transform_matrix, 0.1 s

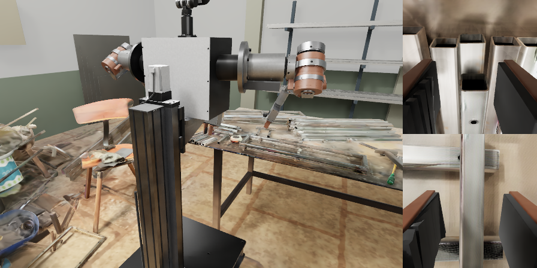R 663 -149 49, 6 38 -92, 98 14 12, 31. L 370 131 39, -19 5 -98, -22 -98 -1, 28. Camera -874 -528 557, 81 46 -35, 49 -87 0
right matrix: -0.177 0.983 0.055 0.663 0.914 0.144 0.380 -0.149 0.366 0.118 -0.923 0.049; gripper: 0.031
left matrix: 0.955 -0.222 -0.195 0.370 -0.216 -0.975 0.052 0.131 -0.201 -0.007 -0.979 0.039; gripper: 0.028

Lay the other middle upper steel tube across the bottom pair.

right matrix: -0.178 0.982 0.060 0.665 0.917 0.143 0.373 -0.155 0.358 0.121 -0.926 0.081
left matrix: 0.956 -0.219 -0.197 0.356 -0.214 -0.976 0.045 0.131 -0.202 -0.001 -0.979 0.039
